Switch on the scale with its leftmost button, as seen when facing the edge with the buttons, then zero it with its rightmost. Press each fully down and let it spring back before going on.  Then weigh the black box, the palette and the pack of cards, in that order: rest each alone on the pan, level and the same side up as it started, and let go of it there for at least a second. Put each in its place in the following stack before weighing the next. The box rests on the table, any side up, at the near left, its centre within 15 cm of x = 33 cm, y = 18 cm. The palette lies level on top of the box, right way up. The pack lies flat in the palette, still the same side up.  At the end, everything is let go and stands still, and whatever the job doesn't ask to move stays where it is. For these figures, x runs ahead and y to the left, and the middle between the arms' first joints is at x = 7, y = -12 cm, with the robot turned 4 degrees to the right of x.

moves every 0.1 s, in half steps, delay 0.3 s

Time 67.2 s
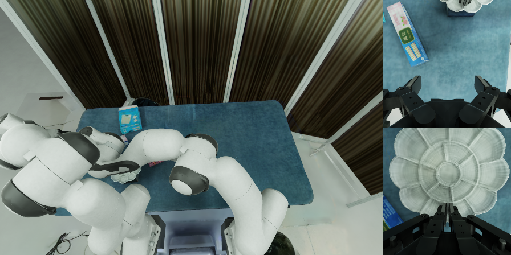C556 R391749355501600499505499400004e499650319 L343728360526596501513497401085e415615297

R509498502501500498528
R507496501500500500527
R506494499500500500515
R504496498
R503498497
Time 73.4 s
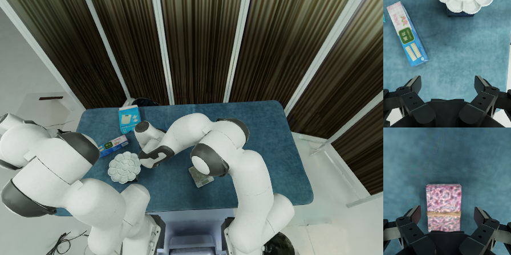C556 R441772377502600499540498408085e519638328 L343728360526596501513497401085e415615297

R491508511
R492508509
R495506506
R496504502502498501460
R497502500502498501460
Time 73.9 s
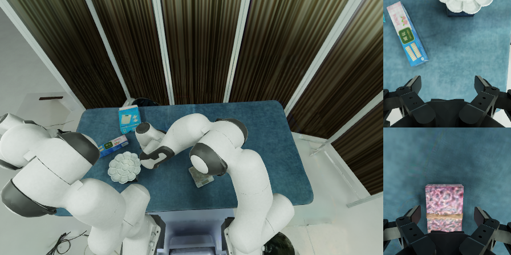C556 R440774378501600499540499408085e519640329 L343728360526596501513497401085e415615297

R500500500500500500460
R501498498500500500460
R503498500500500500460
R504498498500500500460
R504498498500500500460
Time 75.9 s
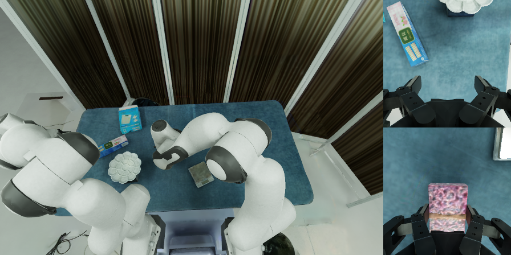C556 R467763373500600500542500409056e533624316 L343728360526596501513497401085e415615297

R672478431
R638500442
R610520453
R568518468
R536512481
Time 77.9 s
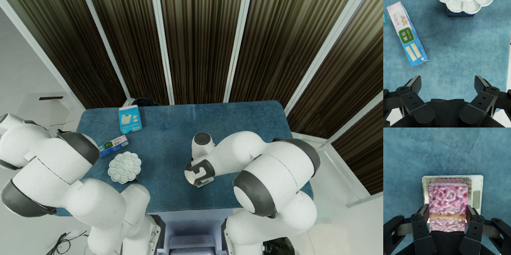C556 R507763358500600500541501409056e547614296 L343728360526596501513497401085e415615297

R495530506
R495538506
R494546508
R493550505
R493550505
R493540505
R494532508
R494524511
R494518513
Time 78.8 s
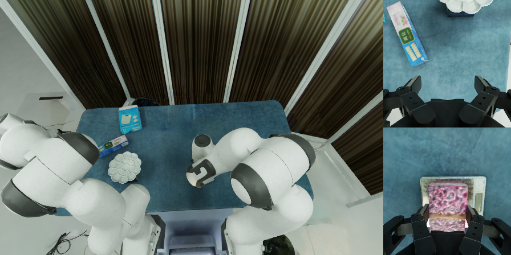C556 R507767358500600501542501409056e546615300 L343728360526596501513497401085e415615297

R494518513
R494518513
R494518511498502499524
R492514506498500499524
R492510504498500499524
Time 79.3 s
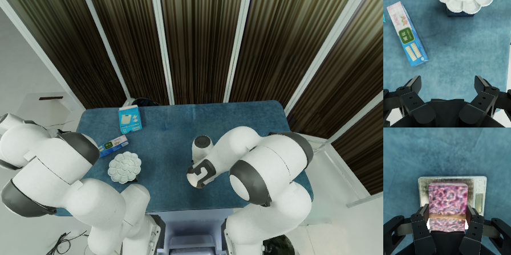C556 R507768358500600501541501409056e545615302 L343728360526596501513497401085e415615297

R492504501500500500517
R494500498500500500506
R498496496
R499494494
R501494496
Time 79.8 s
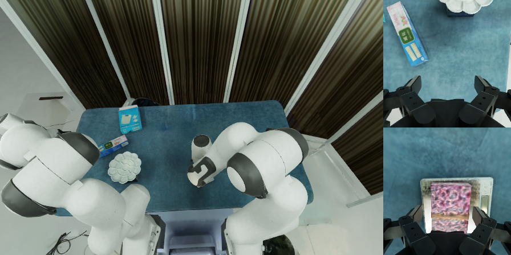C556 R506771359500600500541500409080e545617306 L343728360526596501513497401085e415615297

R503494497
R504494498
R504494498
R504494498
R504494498
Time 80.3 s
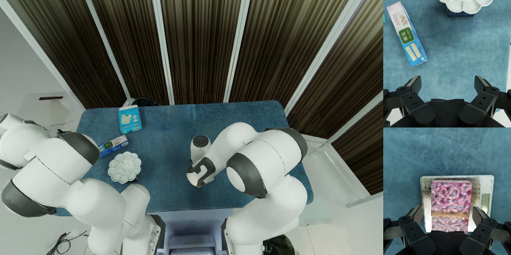C556 R505771359500600500541500409080e544617306 L343728360526596501513497401085e415615297

R504494498
R504494498
R504496498
R505496497
R505498494
R505500494
R504500495
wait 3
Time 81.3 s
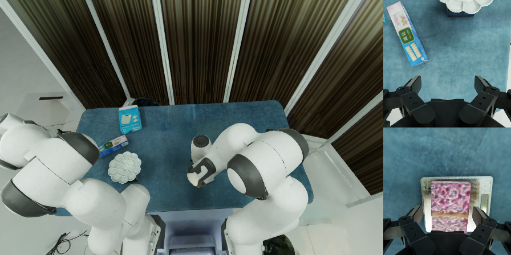C556 R506770359500600500541500409080e545616305 L343728360526596501513497401085e415615297

hold
R499500502500498500460
R499500502500498500460
R499500502500498500460
R497500500500498500460
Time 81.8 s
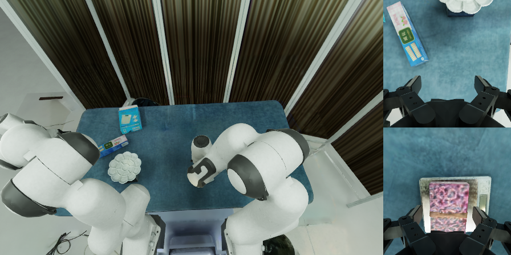C556 R506770359500600500540500408078e545616305 L343728360526596501513497401085e415615297

R497502500500498500460
R497502500500498500460
R497502500500498500460
hold
hold
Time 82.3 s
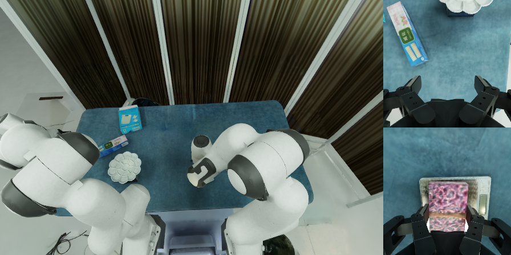C556 R506770359501600500540500409056e545616304 L343728360526596501513497401085e415615297

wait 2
R499476502
R499448502
R490402502
R483360505
R452338505
R425334500
R387368496504502501490
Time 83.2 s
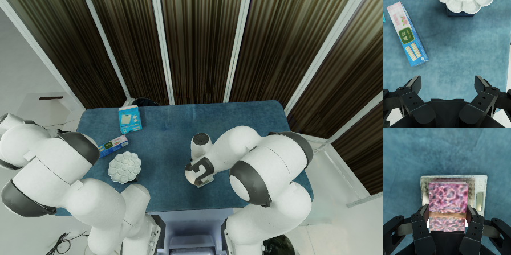C556 R505763359501600498541498409056e546614297 L343728360526596501513497401085e415615297

R361404493
R340450493499508502490
R330480496496508502490
R324502504494506501490
R322514509494506501490
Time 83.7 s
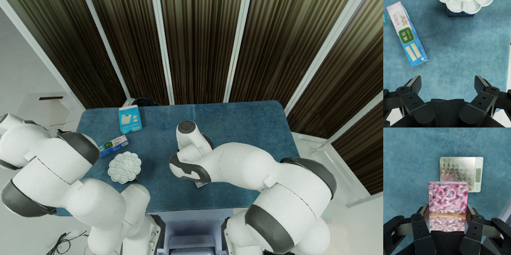C556 R487737358501600502543502410056e549612281 L343728360526596501513497401085e415615297

R318518514493506499490
R315518514493506499490
R314516516493506499490
R311514516493506499490
R311514516494506501490
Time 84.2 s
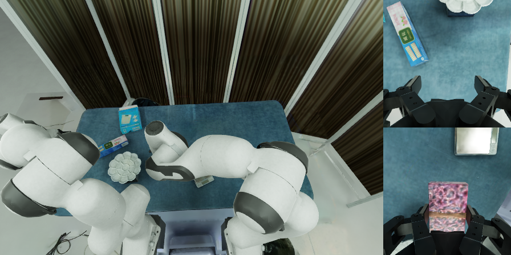C556 R456735355500600503542502409056e540615293 L343728360526596501513497401085e415615297

R311514516494508501490
R318520517496508499490
R327526522496508499490
R360544525498508499490
R391560530498508499490
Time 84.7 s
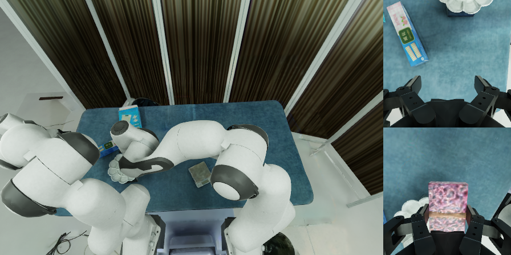C556 R424734353500600501542501409056e526624310 L343728360526596501513497401085e415615297

R432554532498508499490
R463540532501506498490
R482520532501506498490
R490506528504506498490
R493500525504506498490
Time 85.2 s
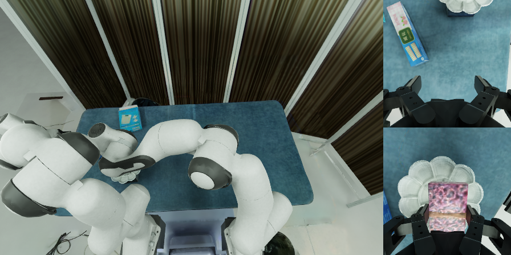C556 R406741353500600498542499409056e514635319 L343728360526596501513497401085e415615297

R492502522503506500490
R493506518503506500490
R494510513
R496510507
R496506502
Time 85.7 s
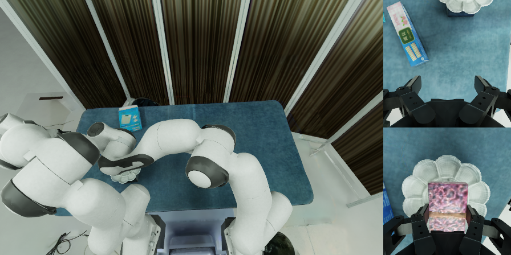C556 R405741356500600500540500409056e512638320 L343728360526596501513497401085e415615297

hold
hold
R501496498
R503496500
R504496498
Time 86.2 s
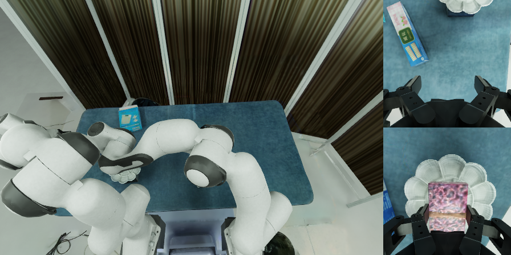C556 R405743357500600500539500408056e511639321 L343728360526596501513497401085e415615297

R506498499
R506498499
R506498499
R506498499
R504514498
R504530498
R504540498
R503546497
R498538496
R493528496
R493518496
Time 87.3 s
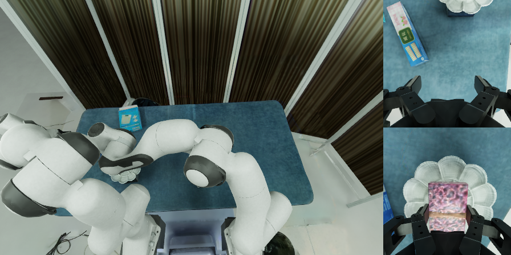C556 R406745357502600500539499408056e511639321 L343728360526596501513497401085e415615297

R491512498
R491510498
R491510498
R494510498500500503524
R497510497500500503524
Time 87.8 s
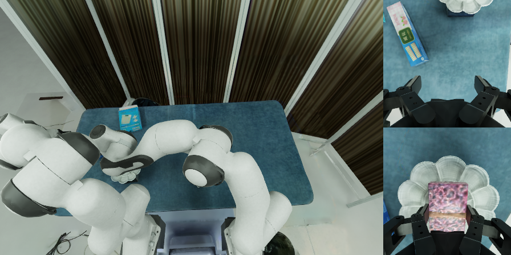C556 R406747356502600500539499408056e510640322 L343728360526596501513497401085e415615297

R500506500499500502524
R500502500500500500517
R502500501500500500506
hold
hold
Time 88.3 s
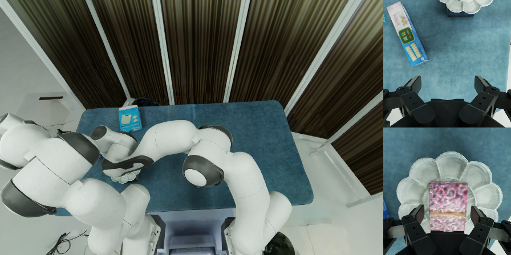C556 R405749356500600500539500408080e510640322 L343728360526596501513497401085e415615297

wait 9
R500472500
R500444500
R514406493500500500505
R530374486498500499505
R559372466
R585384450494498498500
R601412443494498498500
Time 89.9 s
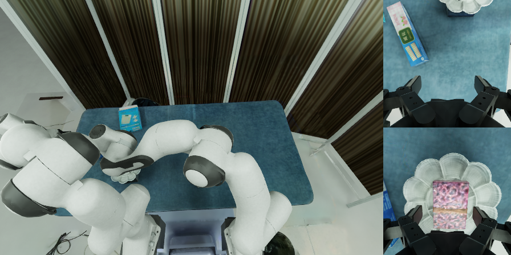C556 R405742357499600502539502408085e513637319 L343728360526596501513497401085e415615297

R609434442495496496500
R586460454495496496500
R558476467495496496500
R533488475496498499500
R516496480494498501500
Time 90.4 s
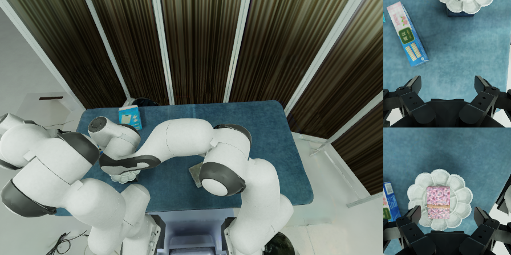C556 R417725352500600502538502408085e522626312 L343728360526596501513497401085e415615297

R510498482493498502500
R507496485493498502500
R506492489493496502500
R505492494
R504492495
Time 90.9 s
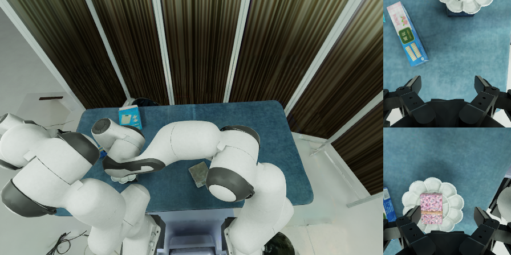C556 R420725349501600501538501408085e526623308 L343728360526596501513497401085e415615297

R503496497
R503498497
hold
hold
hold
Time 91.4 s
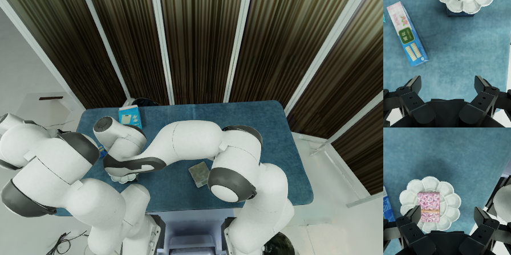C556 R421723349500600500540500408085e527622308 L343728360526596501513497401085e415615297

hold
hold
hold
hold
hold
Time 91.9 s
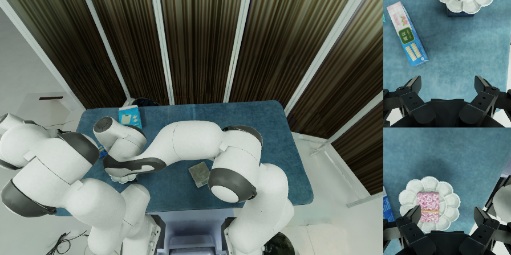C556 R421723348500600500540500408085e527622307 L343728360526596501513497401085e415615297

hold
hold
hold
hold
hold
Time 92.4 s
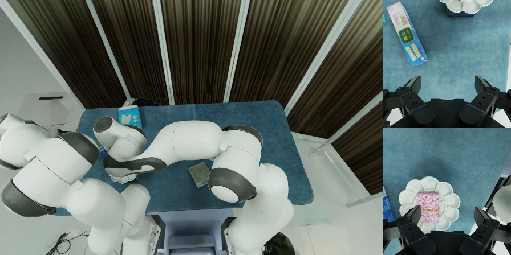C556 R421723348500600500540500408085e527622307 L343728360526596501513497401085e415615297

hold
hold
hold
hold
hold
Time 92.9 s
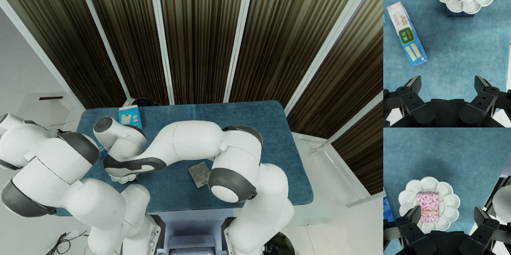C556 R421724348500600499540499408085e527622307 L343728360526596501513497401085e415615297

done
